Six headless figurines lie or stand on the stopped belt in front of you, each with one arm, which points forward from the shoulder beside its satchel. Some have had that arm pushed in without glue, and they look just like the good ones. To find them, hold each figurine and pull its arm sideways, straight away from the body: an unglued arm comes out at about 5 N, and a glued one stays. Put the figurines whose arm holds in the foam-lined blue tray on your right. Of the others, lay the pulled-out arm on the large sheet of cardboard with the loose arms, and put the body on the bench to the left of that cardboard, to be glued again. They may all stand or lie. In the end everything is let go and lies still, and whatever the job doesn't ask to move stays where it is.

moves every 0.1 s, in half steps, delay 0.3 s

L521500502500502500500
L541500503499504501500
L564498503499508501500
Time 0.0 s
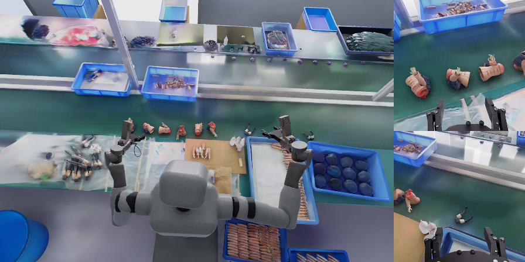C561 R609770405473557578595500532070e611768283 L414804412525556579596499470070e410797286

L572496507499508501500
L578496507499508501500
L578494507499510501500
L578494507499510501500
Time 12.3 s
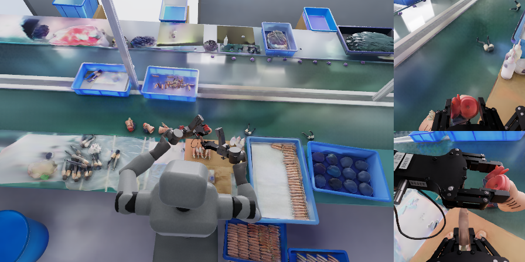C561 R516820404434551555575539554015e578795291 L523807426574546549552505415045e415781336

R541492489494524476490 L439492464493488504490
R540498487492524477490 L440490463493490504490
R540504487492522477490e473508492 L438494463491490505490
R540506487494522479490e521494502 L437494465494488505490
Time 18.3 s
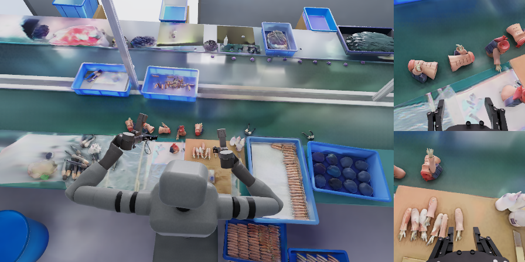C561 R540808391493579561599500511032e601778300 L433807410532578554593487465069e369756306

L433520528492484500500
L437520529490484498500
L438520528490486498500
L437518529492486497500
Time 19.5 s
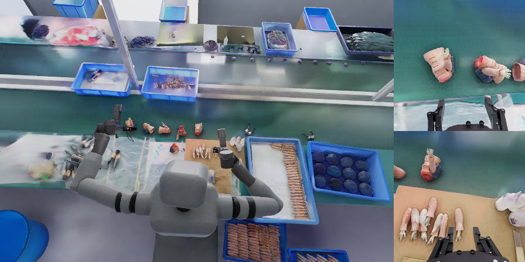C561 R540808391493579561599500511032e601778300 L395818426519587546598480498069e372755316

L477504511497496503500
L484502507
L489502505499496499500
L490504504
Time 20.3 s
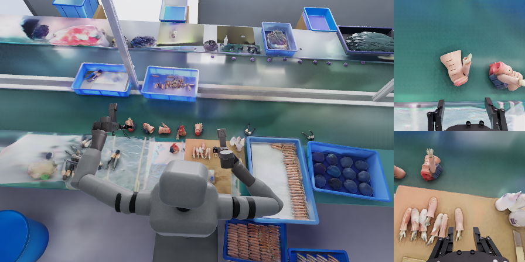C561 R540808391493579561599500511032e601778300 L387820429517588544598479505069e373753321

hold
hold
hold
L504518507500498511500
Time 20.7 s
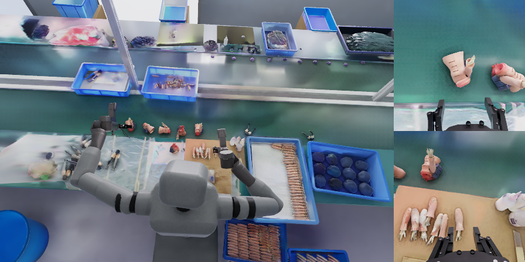C561 R540808391493579561599500511032e601778300 L386820430516589543598480506069e374751323

L511536515498498524500
Re517480509 L528552518496500525500
Re519476512 L525560521498500524500
R504498502 L514556517498500516500
L508550514
L501536513e513500520
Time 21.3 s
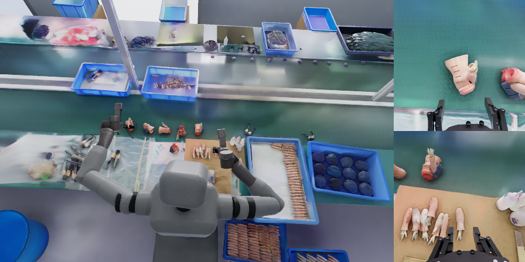C561 R540808391493579561599500511032e602777301 L387827434501590543600495508069e377754327

Re514480509 L500524511e509494516
Re514480509 L500510506500500500460
L500504503500500500460
L501500501500500500460
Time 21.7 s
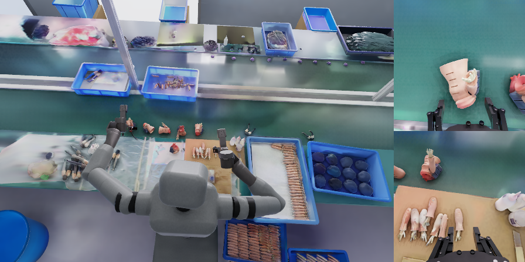C561 R540808391493579561599500511032e603776301 L388836436497591542600500508069e382757331

L501500501500500500461
L503500500500500500463
L503500500500500500463
L503500500500500500463
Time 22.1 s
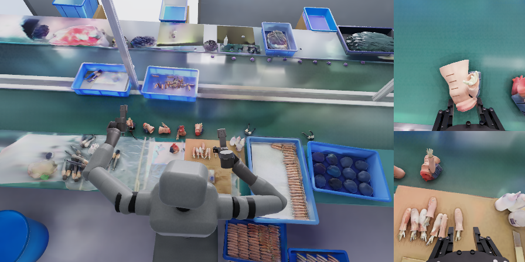C561 R541808391494579561599500511032e605774302 L388837437497591542600500508037e382757332

hold
hold
hold
hold
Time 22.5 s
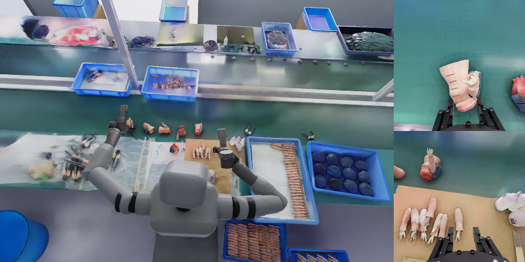C561 R540808391494579561599500511032e605774302 L388837437496591542600500508037e382756332

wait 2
L499482496
L499462493
L495440491
L495428489
Re508486506 L502422490
Re510484507 L507424490503502500490
L523432492507508499490
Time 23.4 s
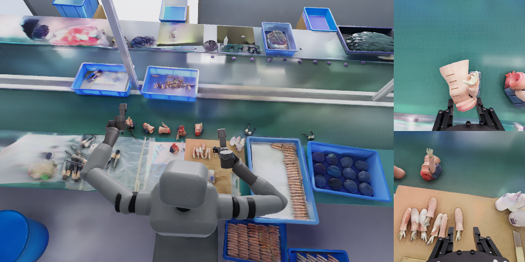C561 R540808391493579561599500511032e605773303 L389828434497591541600500508037e379754330

L534438493509510497490e477468481
R491496505501494501500 L551454490509514495490e479470484
R484492509504490502500 L555462492510516496490
R482490516507486499500 L563476491510516496490
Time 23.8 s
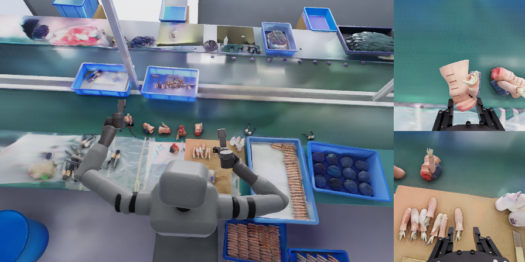C561 R540808391494579561599500511032e606772303 L393816432499590544600498505037e376751327

R478490518508484500500e510484510 L568482494511516495490
R477488519508482500500e510482510 L568490494511518495490
R477486522510482499500 L567492492511518495490
R475488523510482499500 L567498492509516495490
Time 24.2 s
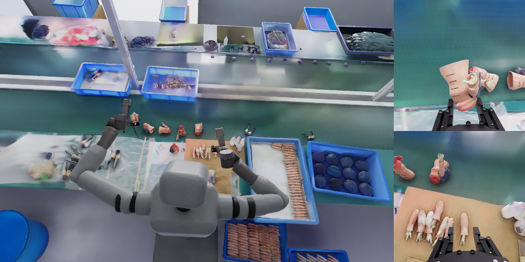C561 R536806393487576563598501519032e606771304 L405809431508586550600495494037e373747324

R474488522510480502500 L570500492509516495490
R474488522510480502500 L572502492510518493490
R477488522510482499500 L574504491510518493490
R474486522510482499500 L571506491509518495490
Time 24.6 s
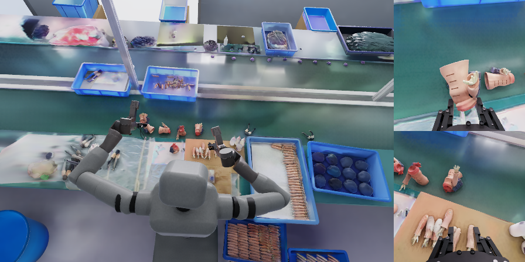C561 R530803398477571566594500533032e607769306 L419807430517582555598492482037e373748322

R474486522510480502500 L574506491509518495490
R472486523510480502500 L574508491511518495490
R477486525510482499500 L574508491510518493490
R474484525511482500507 L574510488509518495490
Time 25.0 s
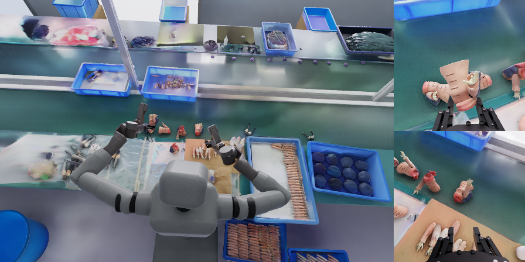C561 R523800401466566567588498547032e608767308 L434807429528576558594489469037e373750323

R472484523510480502507 L572508492510518493490
R474486522510480502505 L574510491510518493490
R475484526511482500500 L571512491509516495490
R474486525511482500500 L575512490509518495490e521530511
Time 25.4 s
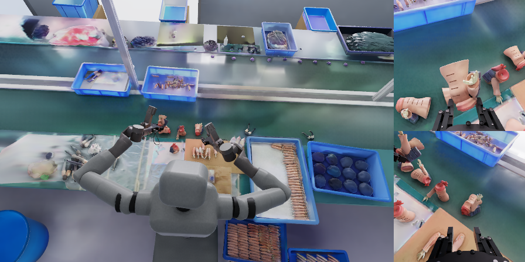C561 R517797406456561566581495559036e608765311 L449808428539570560589488456037e375753324

R471486525510480502500 L575510490510518493490e522532509
R471488525510480502500 L572510492509516492490
R471486527511480500500 L570510492509516495490
R469490526508482500500 L570510492509518495490
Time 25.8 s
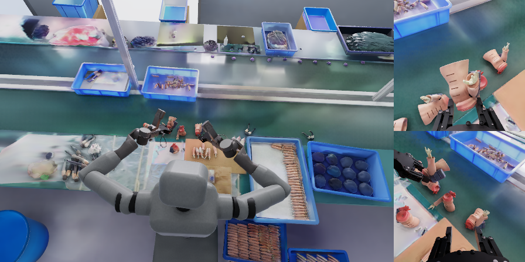C561 R511794410446556563571491569038e607763315 L464809427549564559582489444037e379757327

R472494526508486500500 L567510492509518495490
R484496518506492500500 L541508497506510497490
R488502514 L534504498506508497490e515518505
R488504514503496500500 L535502500507508496490e517518503
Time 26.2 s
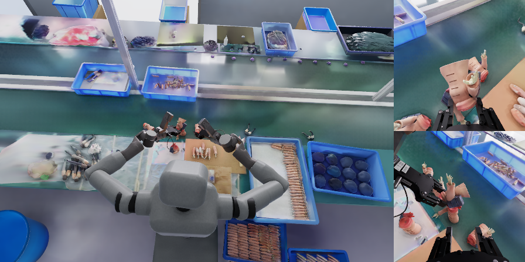C561 R504792414437551559561486578039e605763320 L478811425559557557574489434037e383762329

R487506512 L537506496504508496490
R493506510 L527506497504506499490
R493506507 L523506498504506499490
R496506507 L518504499
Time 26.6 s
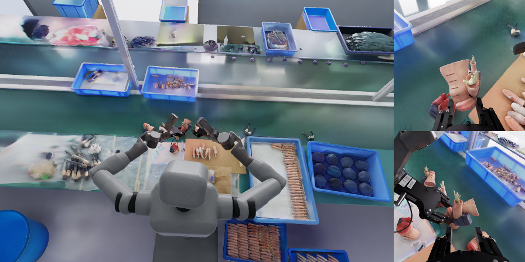C561 R501792417435550557559485580039e603763323 L486811425564553556570490429037e386765331

R496504507 L514504498501504499490
R497504506 L513502499
R497504506 L511502500503504500490
R498504507 L514502500
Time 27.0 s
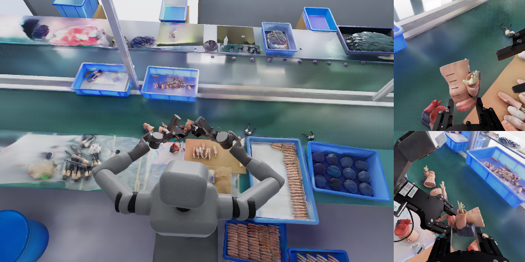C561 R500793418435550557558485580039e601764325 L491812424567551554567491426037e388766332

R498502507 L511502500501504499490
R501502504 L506500500
hold
hold
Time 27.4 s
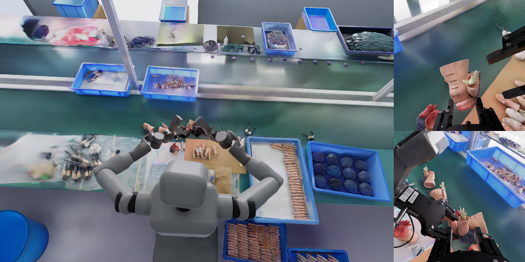C561 R499794419435550557558485580039e600764325 L493812424568550553565491425037e389767333

hold
hold
hold
hold
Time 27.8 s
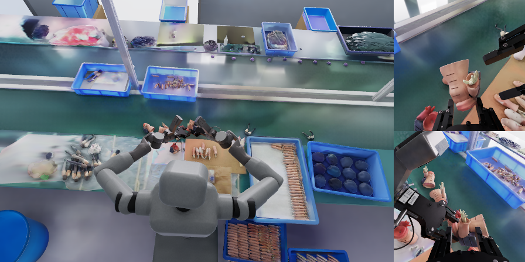C561 R498794419435550557558485580039e600764326 L494812423569549553564491424037e390767333

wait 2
R488510511
R478518523501500501500
R472520523
R475518520501500501500
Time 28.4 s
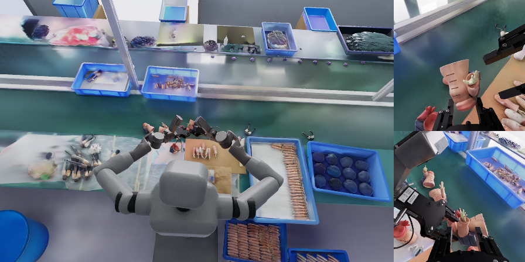C561 R499794420435550557558485580039e600764326 L494812424569549553564491424037e390767333

R480514516
R483512514
R491506508500500500461
R494500503501500501461
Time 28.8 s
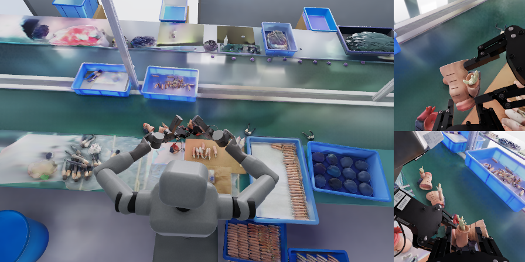C561 R495798424434548558559484579039e596766329 L494812424569549553564491424037e390766333

R497498500501500501474
R499500501500500500481
R499500501500500500481
R500500500501500499481
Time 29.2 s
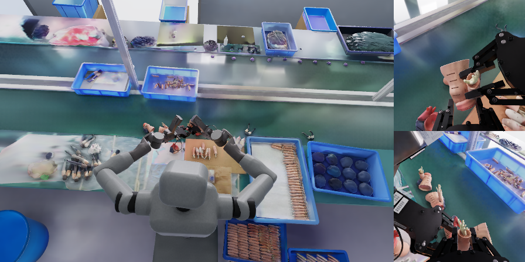C561 R493799426434548558559484580020e594767330 L494812424569549553564492424037e390766333

R504498496
R507498490
R507498488
R507498488 L497502503
R507498488 L496502504
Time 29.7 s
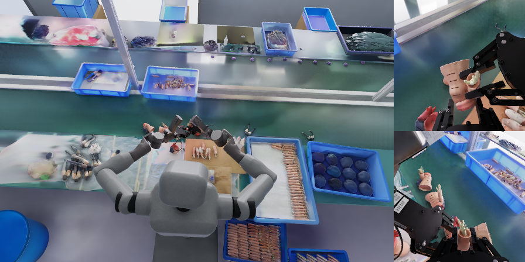C561 R493799425434548558558483579019e594767330 L494812424569549553564491424037e390766333

R507498488 L494502505
R506498486 L496502504501498501468
R505498487 L493502507501498501468
R502500490 L488502508501496501468
